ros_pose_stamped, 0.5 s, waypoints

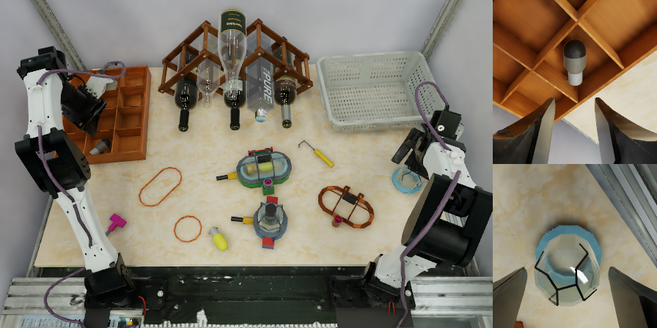R 316 -465 64, 40 -30 -86, -60 -80 0, 81. L 441 449 118, 18 -16 -97, -64 -77 1, 40. Camera -153 -37 957, 48 4 -87, 0 -100 -4
right_pose: {position: {x: 0.3158, y: -0.4649, z: 0.0643}, orientation: {x: 0.915, y: -0.308, z: 0.246, w: 0.083}}
right_gripper: {position: 0.0813}
left_pose: {position: {x: 0.4411, y: 0.4493, z: 0.1184}, orientation: {x: 0.933, y: -0.338, z: 0.112, w: 0.043}}
left_gripper: {position: 0.0399}

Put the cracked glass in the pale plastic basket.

right_pose: {position: {x: 0.3156, y: -0.4653, z: 0.0643}, orientation: {x: 0.915, y: -0.309, z: 0.246, w: 0.082}}
right_gripper: {position: 0.0284}
left_pose: {position: {x: 0.4410, y: 0.4493, z: 0.1184}, orientation: {x: 0.933, y: -0.339, z: 0.112, w: 0.044}}
left_gripper: {position: 0.0398}
